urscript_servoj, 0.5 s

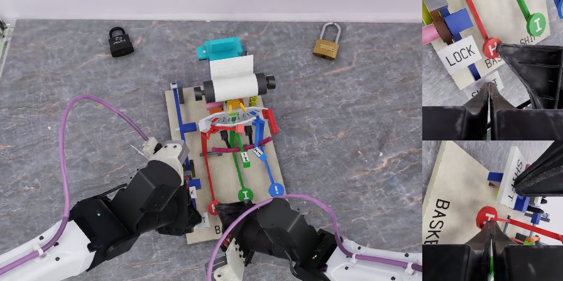R joints 51 88 23 32 -15 -85, 224 -2 66, 29 80 -52, 42 38 83, 0. L joints -47 76 42 -15 2 -42, 207 43 101, 42 -50 -76, -19 -87 46, 0. Camera 5 6 868, 42 1 -91, 0 -100 -1
servoj([0.8942, 1.5370, 0.4042, 0.5576, -0.2683, -1.4841]) # right
rq_move(255) # right
servoj([-0.8141, 1.3261, 0.7269, -0.2590, 0.0299, -0.7399]) # left
rq_move(255) # left

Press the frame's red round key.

servoj([0.9149, 1.6265, 0.3617, 0.7165, -0.2590, -1.4767]) # right
servoj([-0.8059, 1.3303, 0.7293, -0.2707, 0.0434, -0.7279]) # left
